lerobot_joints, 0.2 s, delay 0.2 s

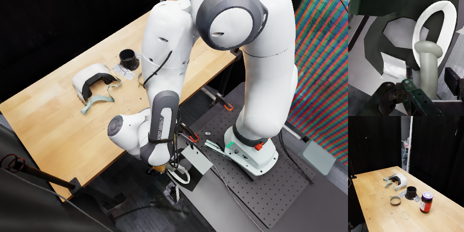R joints 24 23 34 -148 -7 144 37, 121 305 10, -33 -25 -91, -49 87 -6, 50. Camera -88 427 913, 36 -29 -89, -64 -77 -1
{"j1.pos": 23.7, "j2.pos": 23.1, "j3.pos": 33.8, "j4.pos": -148.0, "j5.pos": -7.3, "j6.pos": 143.8, "j7.pos": 36.5, "grip.pos": 57}

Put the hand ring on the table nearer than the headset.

{"j1.pos": 23.8, "j2.pos": 22.9, "j3.pos": 33.8, "j4.pos": -148.1, "j5.pos": -7.3, "j6.pos": 143.8, "j7.pos": 36.5, "grip.pos": 53}
